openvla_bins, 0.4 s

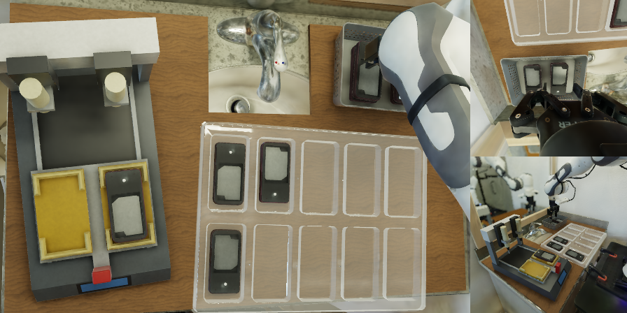R 271 -161 869, -21 7 97, -97 -12 -20, 69. Camera 868, 23 -7 -97

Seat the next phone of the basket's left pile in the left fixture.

128 128 129 128 127 128 201
